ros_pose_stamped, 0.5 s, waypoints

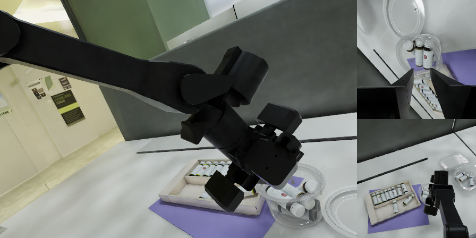R 420 -204 113, 50 -11 -86, -67 57 -47, 28. Camera 74 -336 359, 75 61 -25, 51 -78 -37
pose: {position: {x: 0.4200, y: -0.2040, z: 0.1131}, orientation: {x: -0.431, y: 0.862, z: -0.168, w: 0.207}}
gripper: {position: 0.0276}

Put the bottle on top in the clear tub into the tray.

pose: {position: {x: 0.4293, y: -0.2303, z: 0.1127}, orientation: {x: -0.599, y: 0.751, z: -0.267, w: 0.075}}
gripper: {position: 0.0274}
